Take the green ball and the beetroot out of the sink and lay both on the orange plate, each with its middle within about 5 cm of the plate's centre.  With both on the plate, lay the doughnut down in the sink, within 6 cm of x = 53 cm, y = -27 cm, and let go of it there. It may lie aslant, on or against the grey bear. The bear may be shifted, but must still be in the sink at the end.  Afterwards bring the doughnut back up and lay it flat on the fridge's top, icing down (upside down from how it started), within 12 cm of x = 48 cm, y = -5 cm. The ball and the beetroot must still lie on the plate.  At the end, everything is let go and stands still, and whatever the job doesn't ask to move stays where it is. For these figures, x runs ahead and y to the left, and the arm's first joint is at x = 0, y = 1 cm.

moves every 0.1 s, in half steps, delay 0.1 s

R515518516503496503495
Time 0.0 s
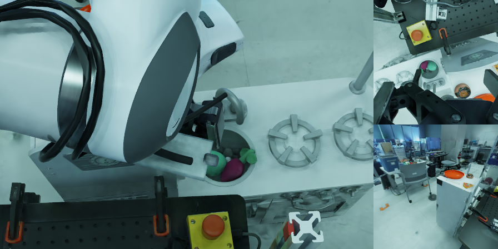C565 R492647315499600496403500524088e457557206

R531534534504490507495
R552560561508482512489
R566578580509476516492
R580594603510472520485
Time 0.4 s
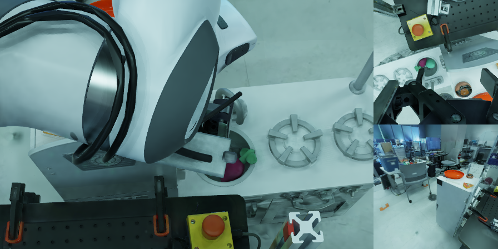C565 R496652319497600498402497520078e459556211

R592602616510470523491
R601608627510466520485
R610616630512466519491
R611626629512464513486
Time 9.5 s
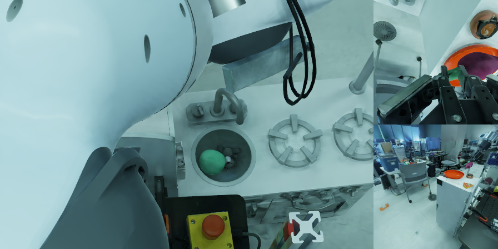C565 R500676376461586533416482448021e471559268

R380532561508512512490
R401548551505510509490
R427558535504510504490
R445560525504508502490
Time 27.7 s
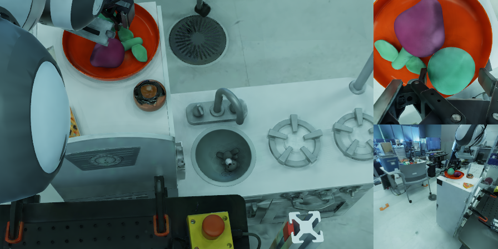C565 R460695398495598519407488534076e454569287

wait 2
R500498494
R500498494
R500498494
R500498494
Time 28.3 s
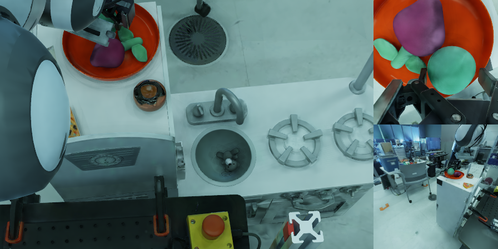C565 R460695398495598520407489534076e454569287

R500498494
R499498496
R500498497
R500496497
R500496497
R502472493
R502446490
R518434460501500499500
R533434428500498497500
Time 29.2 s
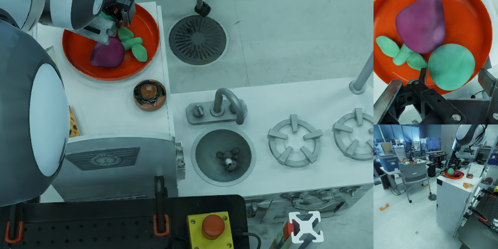C565 R461692398496598521406489533076e455567285

R554456386499496493500
R568474357501494489500
R573490347504492489500
R571500348505490488500
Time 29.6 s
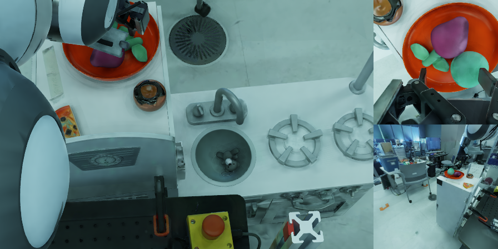C565 R471686383501598522405494531076e458560272

R562502362505490490500
R557502377506490492500
R549500398506490492500
R546498414505492493500
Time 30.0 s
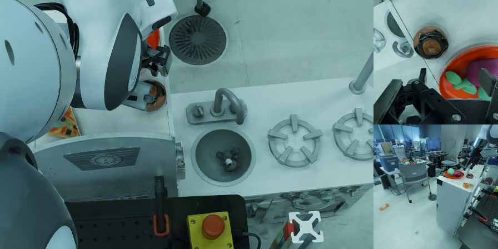C565 R479688366505597524404498529076e461555261

R533496444504494496500
R520492471
R510490491
R508492501
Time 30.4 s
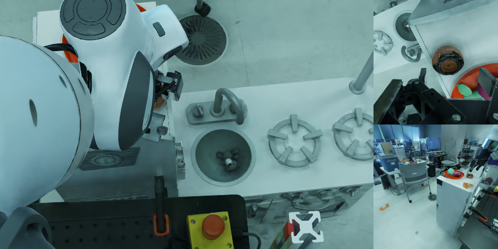C565 R483688357506596526404499527076e463554254

R511494504
R512494505
R511494504
R511496504
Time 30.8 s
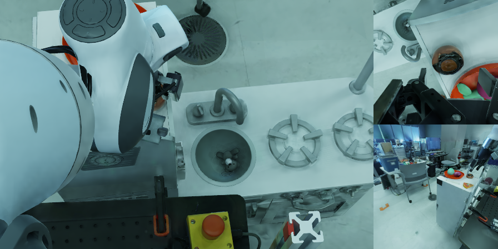C565 R483688357506596526404499526076e463553253

R505496503
R501498504
R498500504
R498500504
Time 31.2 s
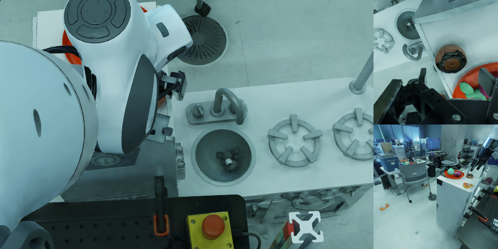C565 R484687357507596526403500526076e463553253

hold
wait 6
R498526507
R498550513
R499570520
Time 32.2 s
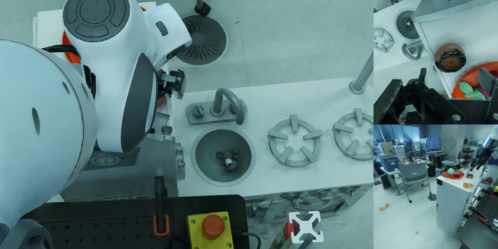C565 R484688357507596526403500526076e463554255

R500582527
R503576527
R507566526
R507544520
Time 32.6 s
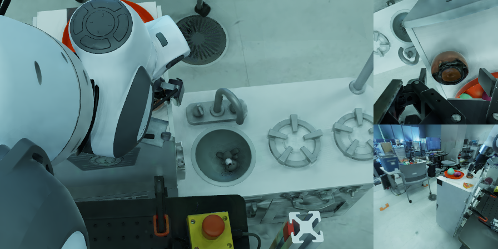C565 R483697359506596526403499525076e462556264

R509524516
R506510510
R505502509
R502500506
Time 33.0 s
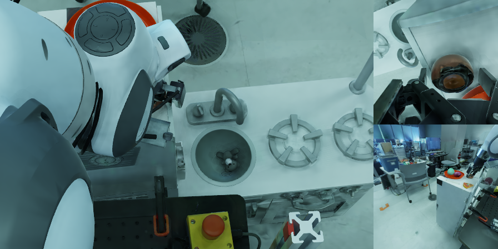C565 R484701361507597525403500525076e461558269

R502500506
R501502504
hold
hold
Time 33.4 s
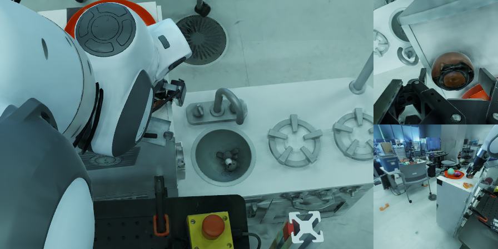C565 R484701361507596526403500526076e461558269

hold
hold
hold
R500498500500500500460
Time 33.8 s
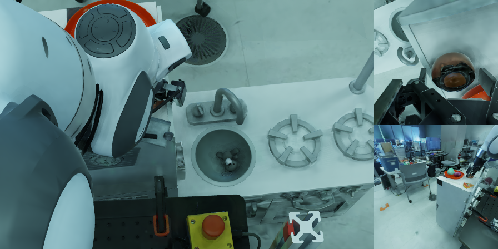C565 R484702361507596526403500526076e461559270

R500498500500500500460
R500500500500500500460
R499500499500500500460
R499500499500500500460
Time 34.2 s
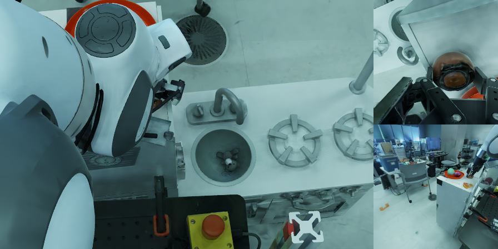C565 R484701362507596526403500526059e461559270

R499500499500500500460
R499500499500500500460
hold
R501472492
R504444486
R530410473498494504490
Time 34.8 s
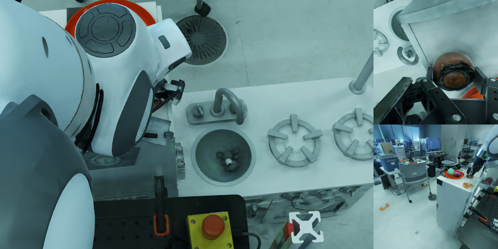C565 R485700362507596527403500525059e462558267

R551384458497492508490
R572396455498482515490
R577418461502476520490
R590444469504468526490
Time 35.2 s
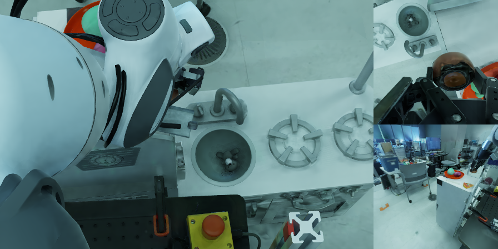C565 R495687359502596528402496520059e464555258

R573464480504468523490
R580488493504462526490
R566500505506464522490
R590520514510454526490
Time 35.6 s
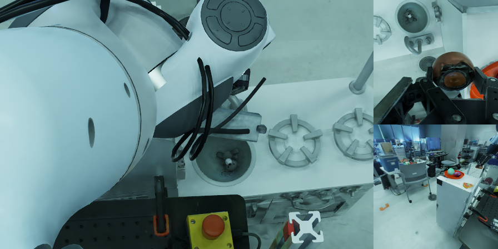C565 R506683356488595530401486505059e467554255

R574524517507462520490
R585568521509456516490
R588606524511450509490
R578648525508448501490
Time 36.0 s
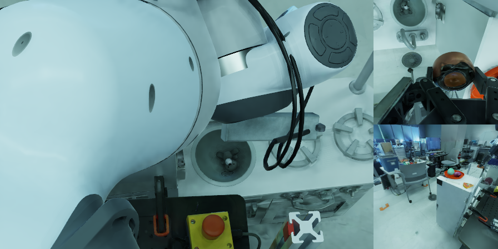C565 R519689357472590532405477481059e472560268

R569678524507450493490
R551694527506456486490
R537696529508460485490
R532694533510466481490
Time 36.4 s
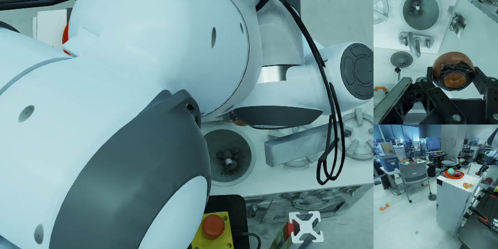C565 R527715357469591529411483459059e480573286

R531690534511472479490
R523688541513480478490
R519686545514484480490
R511680549514490482490
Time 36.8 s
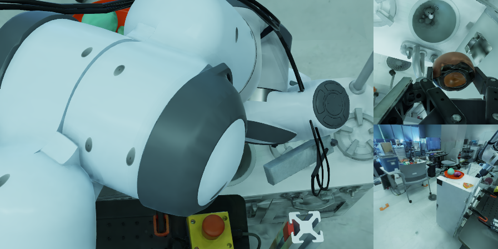C565 R528743361475592530415494447059e487591299

R507674553514494482490
R508658551512496484490
R508644551514498485490
R513620548511498488490
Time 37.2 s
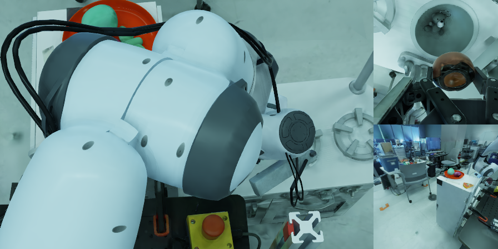C565 R525767365480592534417503444059e492610306

R514602543511500488490
R519564537508500491490
R520534528506502492490
R520510522506502495490
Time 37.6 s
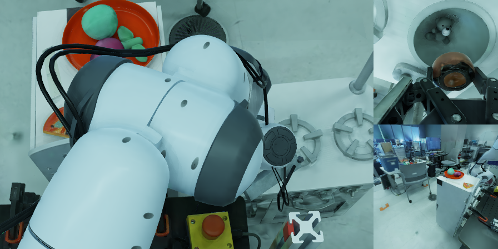C565 R525780368483591537418507444059e494622308

R519498518504502496490
R516494515
R513494512
R508498509
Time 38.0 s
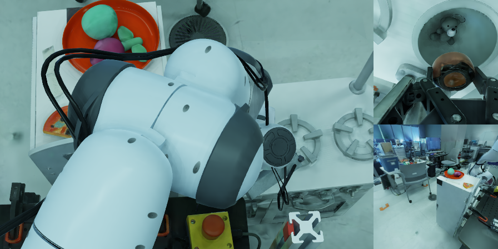C565 R527780370484591538417509445059e495624308

R504500504
hold
hold
hold
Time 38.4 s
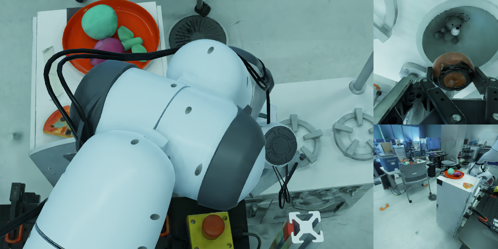C565 R527780371485591539417509445059e495625308

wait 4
R497520503
R495540507497498500490
R492562509
R491578511
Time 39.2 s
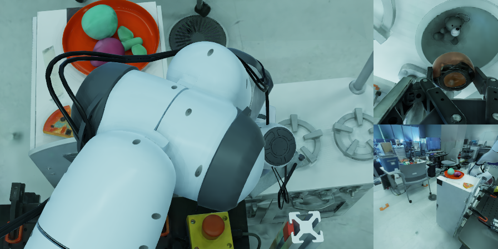C565 R527782371484591539417509445059e495627308

R491580514
R492576515496498498490
R495564515
R498550515
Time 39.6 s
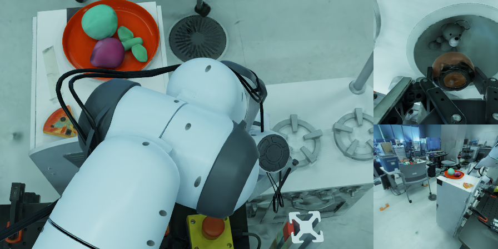C565 R525794372483591538418509443059e495637309

R499534514
R501524510
R501514507494502500515
R501508504494502500515
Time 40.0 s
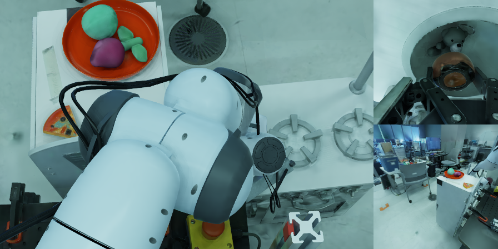C565 R525798373484591538418509443059e494642309

R500504503494500500515
R500504503494500500509
R499504501
R499504499
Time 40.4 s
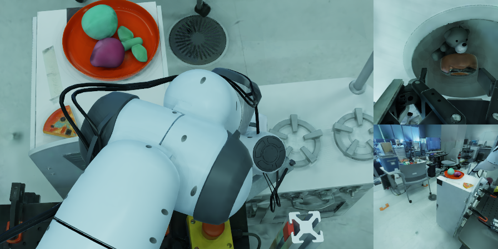C565 R525798373484591538418509443074e493643309

R497504500
R497504500
hold
hold
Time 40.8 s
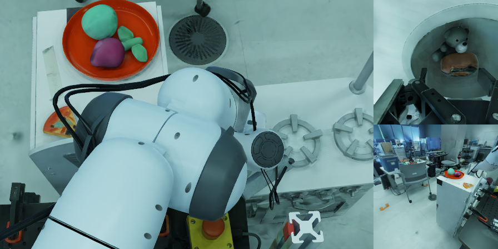C565 R525799374484592536418508443074e492644310

hold
hold
hold
hold
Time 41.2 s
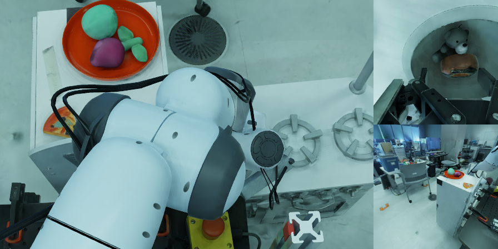C565 R525799373485592536418508443074e492644310

hold
R494500500507490507500
R490500498511478512500
R489502496516466518500
R490504495521456521500
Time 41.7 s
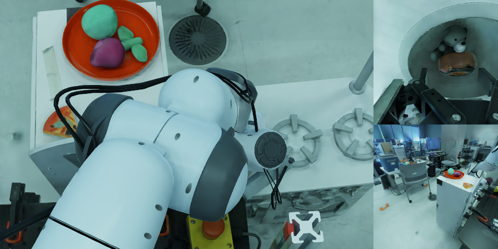C565 R523799373478590536422506438074e494645308

R490510498521456521495
R487516501520460520495
R484526509515472511500
R479534519511482506500
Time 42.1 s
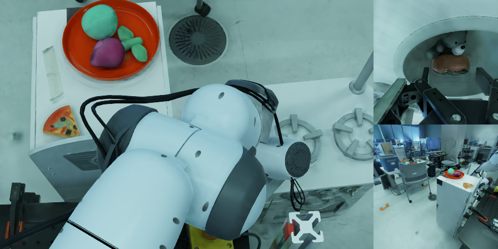C565 R522800372461584538434503425069e498648305

R480526520508488501500
R485518519506492500500
R489506515506494500500
R495500512506496500500
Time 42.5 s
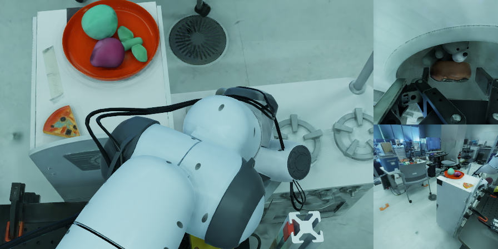C565 R520804373460584537436504423069e499653304

R496496511506496500500
R495496510506496500500
R495498507
R496500504
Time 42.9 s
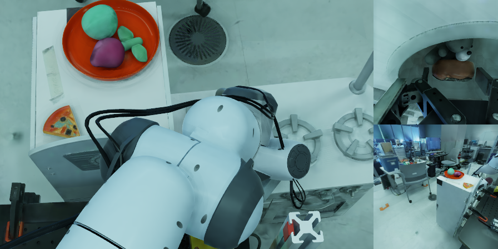C565 R520804374459583538437505422069e498653304

hold
hold
hold
hold
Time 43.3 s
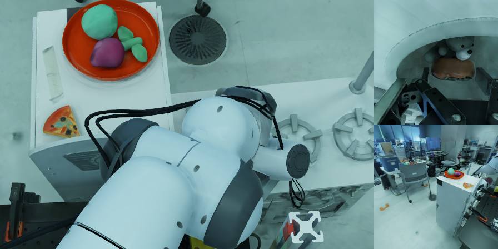C565 R519804374459583538438506421069e498654304

hold
hold
hold
hold
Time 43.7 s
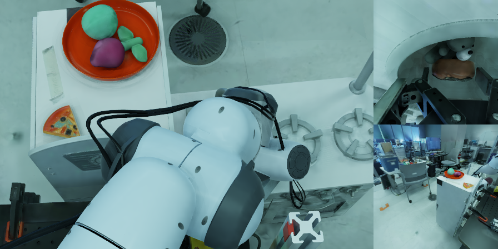C565 R520804374459583539438506422069e499654304

hold
R499498501500500500460
R500500500500500500460
R500500500500500500460
